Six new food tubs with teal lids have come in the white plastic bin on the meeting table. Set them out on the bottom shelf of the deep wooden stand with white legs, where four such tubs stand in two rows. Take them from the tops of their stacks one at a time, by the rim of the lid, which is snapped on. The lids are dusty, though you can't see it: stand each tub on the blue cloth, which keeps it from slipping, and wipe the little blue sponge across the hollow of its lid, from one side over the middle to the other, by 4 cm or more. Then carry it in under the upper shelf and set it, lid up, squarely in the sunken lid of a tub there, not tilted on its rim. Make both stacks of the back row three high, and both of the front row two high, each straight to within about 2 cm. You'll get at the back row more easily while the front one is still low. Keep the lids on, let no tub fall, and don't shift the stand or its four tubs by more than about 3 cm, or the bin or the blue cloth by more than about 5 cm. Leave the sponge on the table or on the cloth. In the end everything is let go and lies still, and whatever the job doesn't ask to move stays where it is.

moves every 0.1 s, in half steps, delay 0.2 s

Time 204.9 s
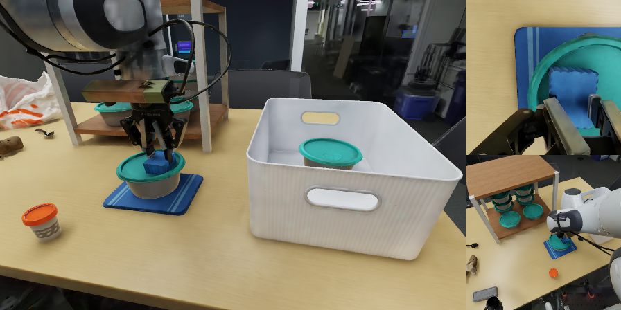C526 R459563369500600500401500517036e421434277

R508506511
R502506505
R496506503
R496504500
R496502500
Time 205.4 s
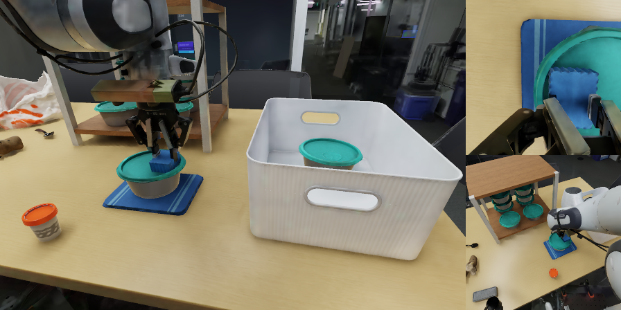C526 R462564371500600500401500515036e421434279

R496502500
R496502500
R483466497
R472430496
R436418499
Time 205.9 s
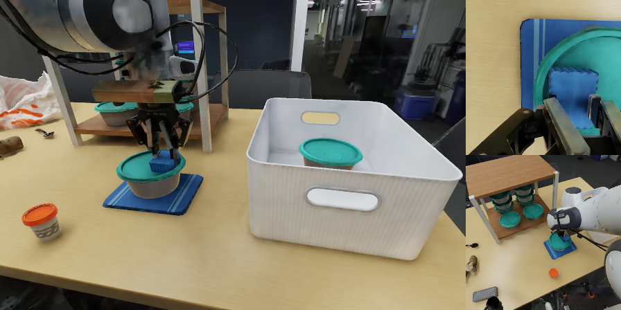C526 R462564371500600500401500515036e421434278

R405412502
R368430506503506499490
R346450510501508498490
R333474507501508498490
R333490503501508498490
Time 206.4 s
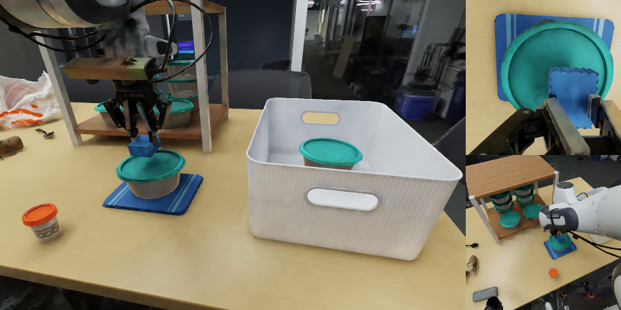C526 R448554375499600500401499513036e418433274

R339502501499508497490
R345508503501508498490
R362524505501508498490
R378538510504508497490
R411562508504508497490
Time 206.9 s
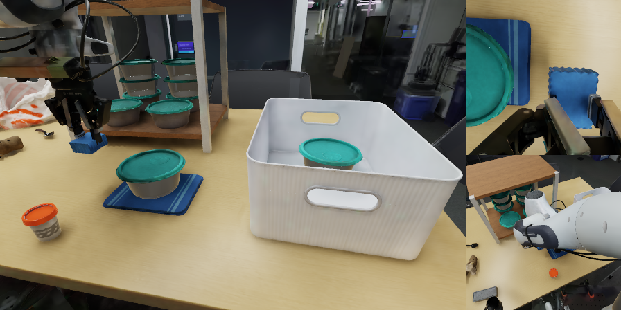C526 R415555378499600499401499513036e413433274

R437578506504508497490
R471596502502508497490
R493606501502506497490
R504592500503504495490
R509572500503504495490
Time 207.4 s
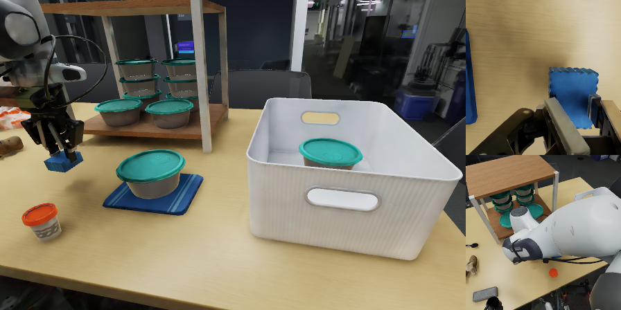C526 R398569379497600499401497515036e411435283

R511538501504504493490
R512510502504504493490
R512496502504504493490
R513492501504502493490
R513492501504502493534
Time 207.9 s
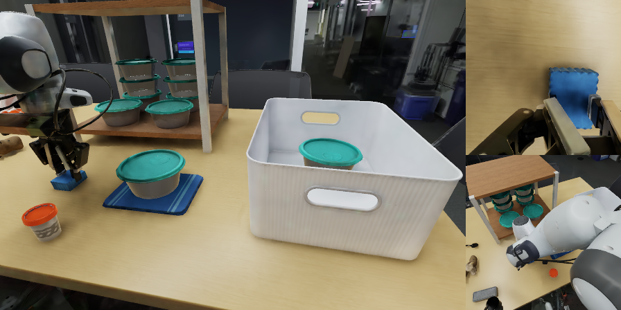C526 R397580379497600499401497516036e412438292

R513492501504502493534
R513492501504502493534
R513492501504502493527
R512492500503502495518
R506492497502502497509
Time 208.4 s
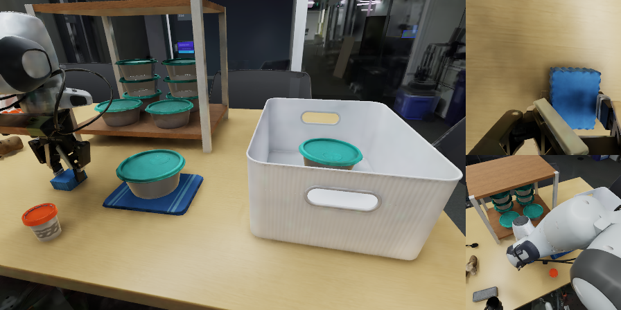C526 R398580380498600499401498516056e412438292

R502494497
R500494496
R498494495
R500494496
R500496496
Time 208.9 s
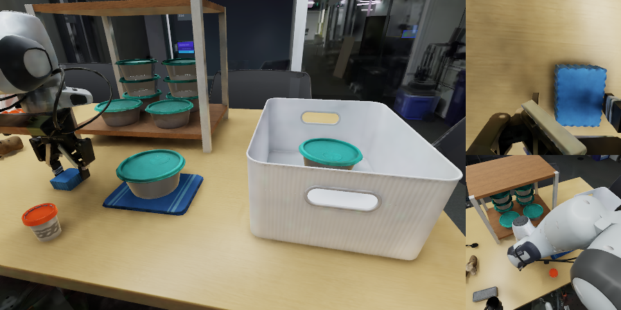C526 R399580380499600500401499517070e412438291

hold
hold
hold
R504456497499498493464
R510410494499496486464
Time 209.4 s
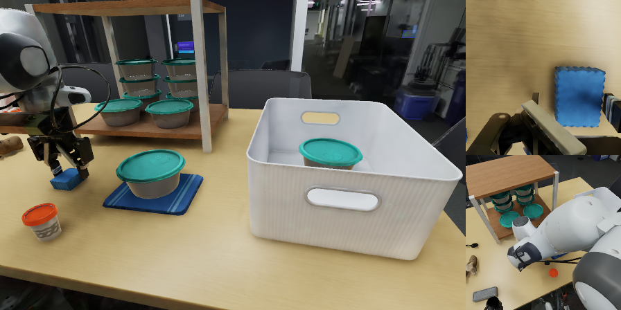C526 R399579379500600501401500516070e412437289

R524382481498490462467
R537370470497484443477
R553390463499480428486
R561414461498478421495
R577454461498478418500
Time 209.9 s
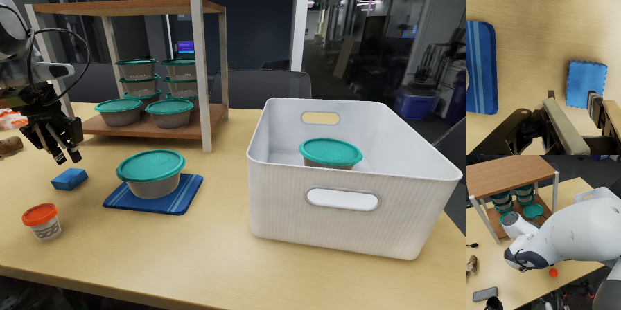C526 R404565377519598501402519510037e410434280

R588486462498478418500
R596514467496480425500
R599528471496480429500
R586534486495488451500
R574536498495494472500
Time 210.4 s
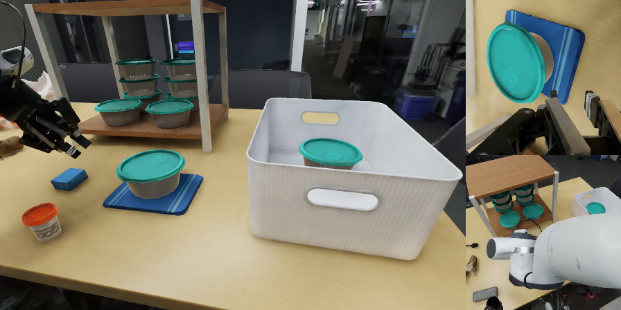C526 R420556370566575509425566497034e408433274

R558534507495498488500
R551530510494500494500
R532524509
R514520508
R502516508
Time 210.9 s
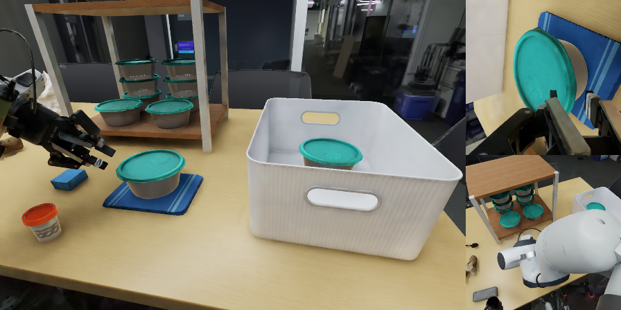C526 R433561368578562511438578493034e408435280

R500514509
R499512511
R499508511
R498504508
R497502505
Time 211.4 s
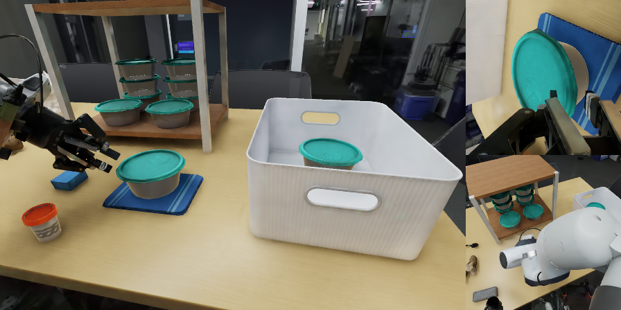C526 R435563368577562511438578492034e409435282

R496498503
hold
hold
R501496498
R502498497
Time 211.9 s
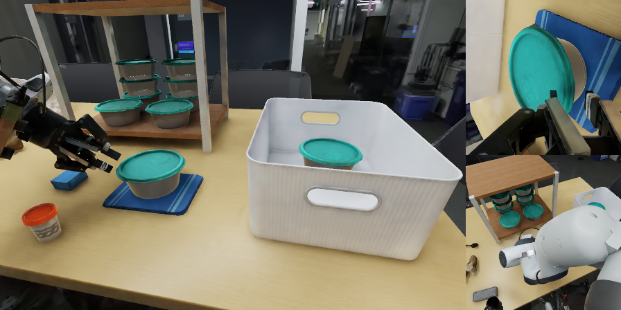C526 R434564370577563511438578492034e409435284

R502498497
R502498497
R502498497
R502498497
R502498497
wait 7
R512504500
R521510500
R524514502
R523516504
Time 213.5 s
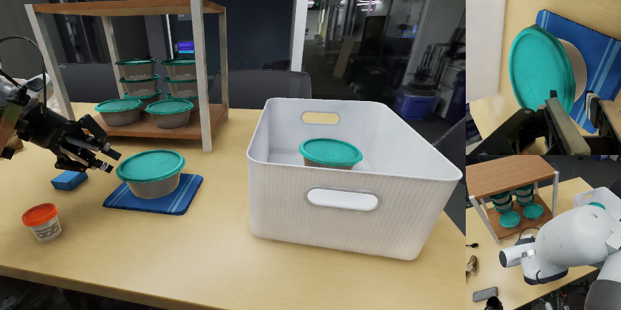C526 R435564369577563510438578492034e409435284

R513516505
R505516507
R501516507503498504494
R498516508503498504494
R498516508
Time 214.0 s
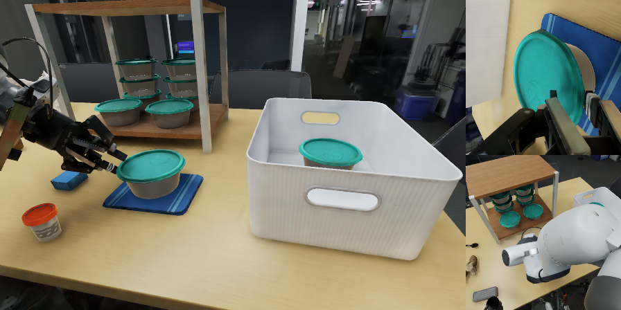C526 R438564369578562509439579492033e410435284

R498516508
R499514506
R500510504
R498506503
R496502503
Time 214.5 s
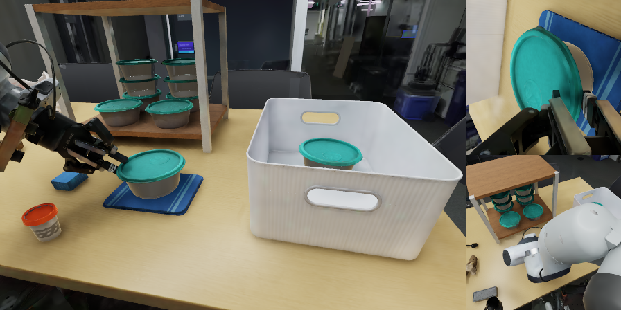C526 R438565369577563510438578491028e410436285

hold
hold
R497498501501500498472
R499498502501500498472
R499498502501500498475
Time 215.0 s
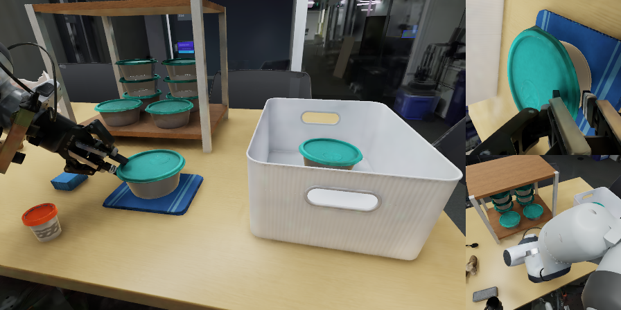C526 R438566370577563511437577492027e410436285

R502498501498502499484
R503498499498502499487
R503498499498502499487
R503498499498502499487
hold
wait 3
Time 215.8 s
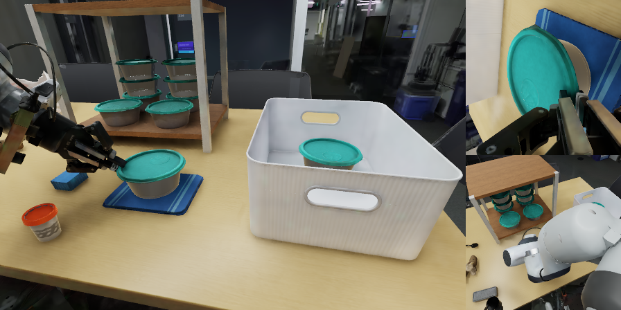C526 R438566370577563511437578492013e410436285

R493462501
R488428505
R455398523500490500490
R426380541500478500490
R395382556500466500490
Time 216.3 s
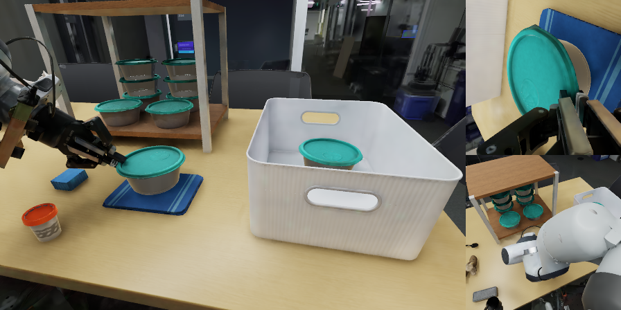C526 R437562371577563510438578493013e410435284

R379392565498460499490
R373404567498458499490
R372414568496458500490
R374418565496458500490
R374420562496458500490
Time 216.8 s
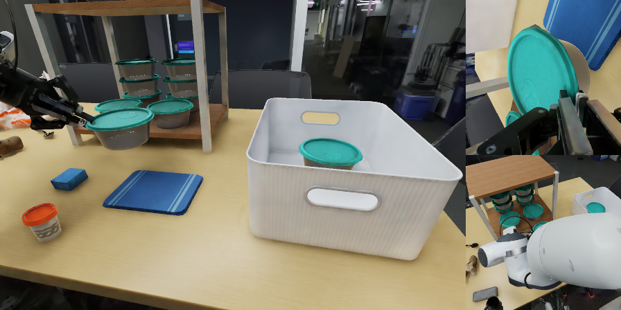C526 R416543385573562528441578481013e406434275

R384428564496456500490
R392438566496454500490
R421460580497448501490
R448476593497444501490
R488500612498436499490
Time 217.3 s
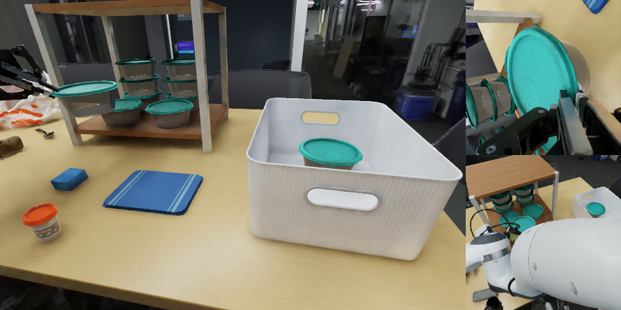C526 R394529397563562546448578465013e405434275

R518520624498432499490
R537534626498434499490
R542542622497438498490
R531538609497450498490
R517534597498460499490
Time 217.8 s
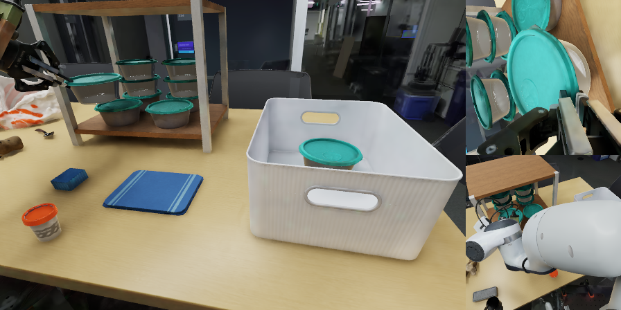C526 R394530417542562566465578449013e408435280

R503526584498472499490
R497522574500480500490
R491514552500486500490
R488508534499488502490
R488508518499488502490
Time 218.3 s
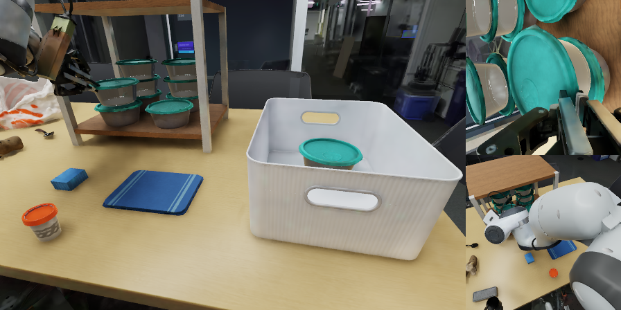C526 R400536432532563571474578443013e412438292

R488508509501490503490
R491510504502490501490
R491512504501490503490
R491508504501492503490
R489504503502494505490
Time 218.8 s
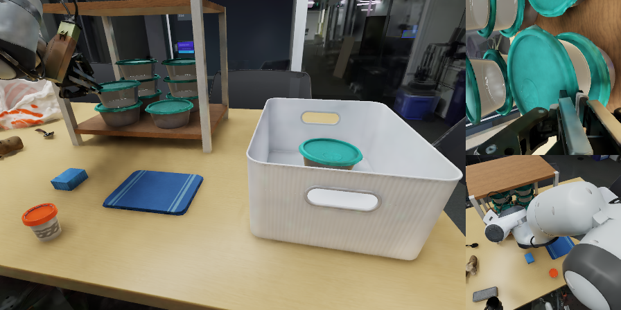C526 R399538435532563571476578442013e412440296

R489500503502494505490
R490500501502494505490
R490500501502494505490
R490500501502494505490
R493500501503494504490
R496500500
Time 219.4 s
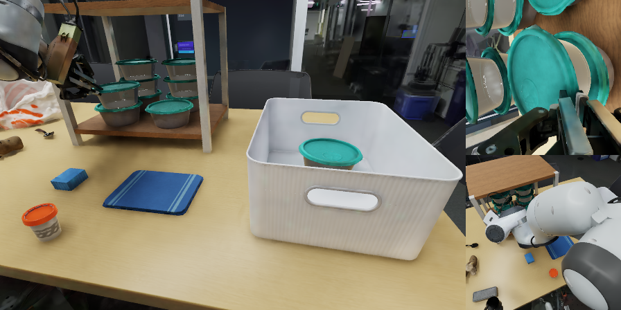C526 R399539436531563571477578441013e412440297

hold
hold
hold
hold
hold
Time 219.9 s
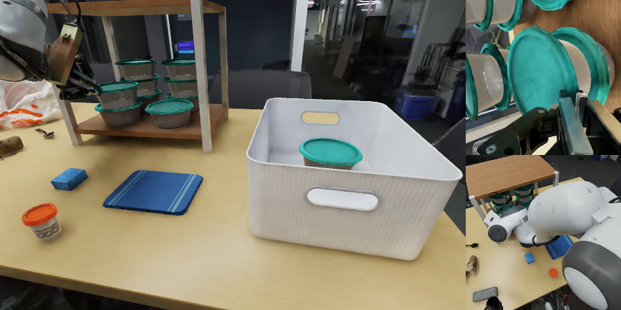C526 R398539436528563573477578442013e413440297

R498502499
R500504500
R500504500
hold
R500502500500502500521
R500502500500502500521
R502502501500500500521
R503502499498500499513
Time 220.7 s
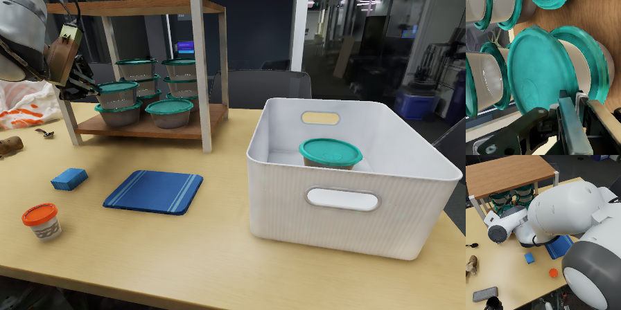C526 R398539436528563573477578442017e413440297

hold
hold
hold
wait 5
R493490476498502499500
R485482448497506501500
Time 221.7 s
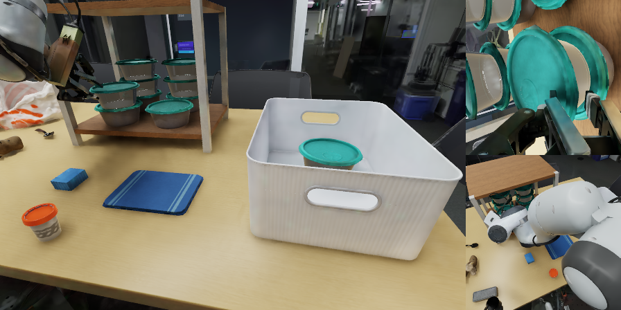C526 R398539436528563573477578442034e413440297

R487474417494522503500
R497468391490536506500
R551458393486540508500
R602454404486538513500
R651452419486536517500
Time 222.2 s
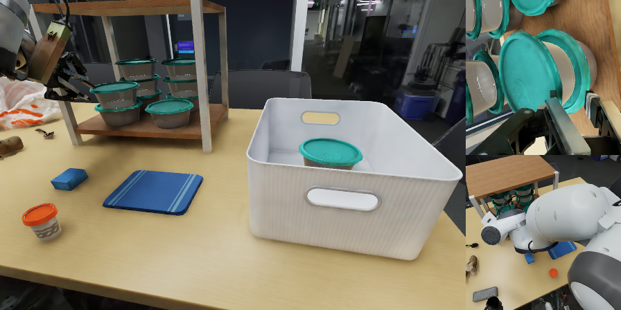C526 R396538428532567567467574441034e411438292

R677454429485534519500
R679458435486530522500
R668460438486528524500
R661466441488528525500
R655468445488528525500
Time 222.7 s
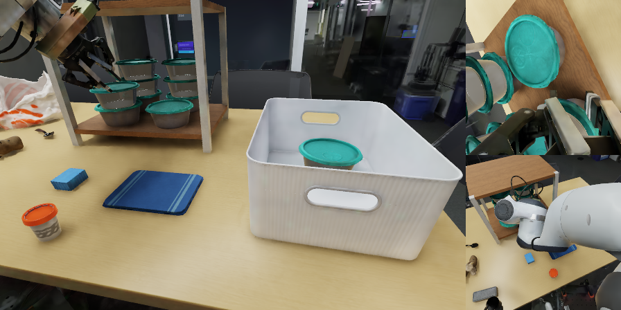C526 R424530417538578550446562444034e413434279

R657476445488528525500
R657480445486528524500
R658484451485528523500
R658486455485530523500
R659494461485530523500
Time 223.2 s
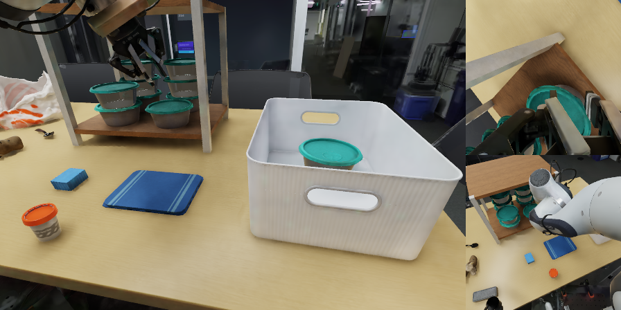C526 R456526408532588536426547451034e416433274

R660504468484530525500
R662512472484530525500
R665516475484530525500
R667518476484530525500
R668518479483528527500
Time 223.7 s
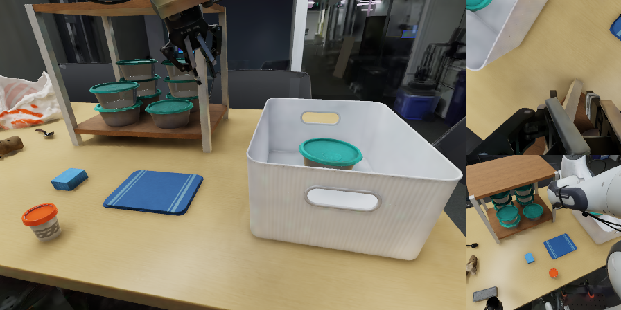C526 R487526398523595522412530464034e423435279

R671516481483528527500
R673516482484530525500
R669520485483530522500
R665526487483528522500
R633556496485522519500
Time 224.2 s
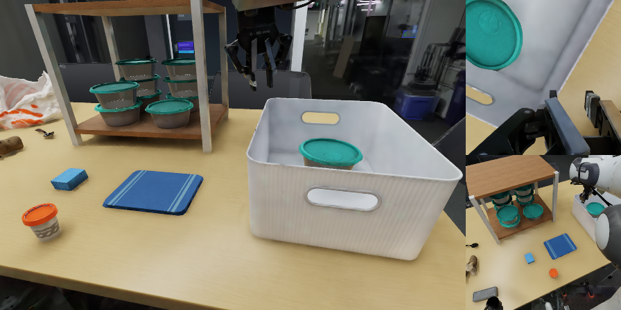C526 R518529389510599509403512480034e436443293

R608582503489518515500
R568616510492510509500
R536634513495506504500
R517618514
R510594515
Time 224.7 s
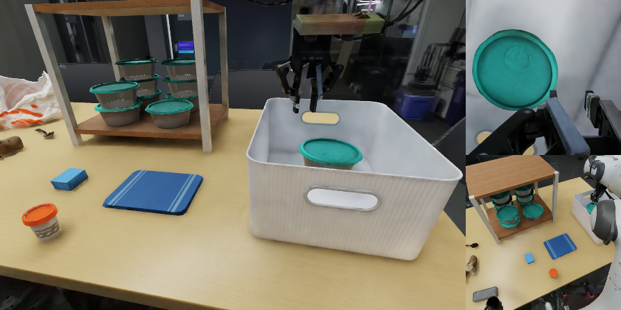C526 R539544386499600501400499491034e451457305

R506566510
R504548505
R501524503
R502508501
hold
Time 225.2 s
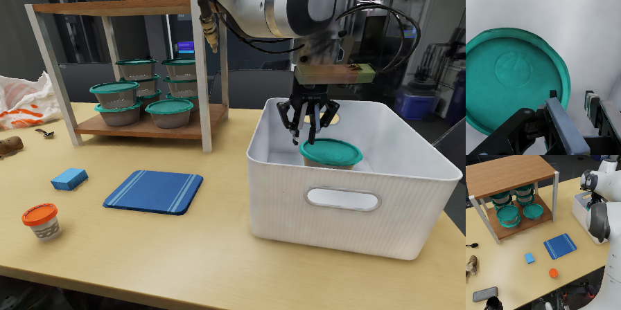C526 R540562387499600500400499492034e455464310

R499496502
R500496500
R500496500
R498496499
R497496498
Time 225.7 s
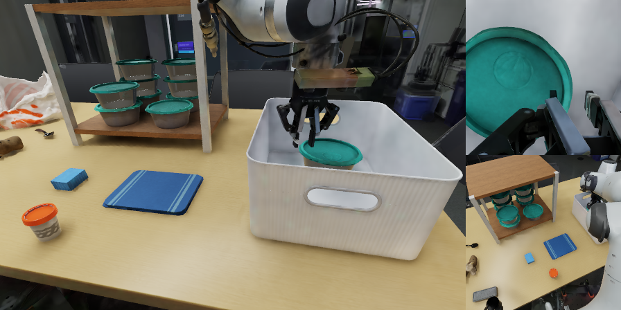C526 R541563388499600500400499492034e455464310

R497494496
R497494496
R497494496
R497496496
hold
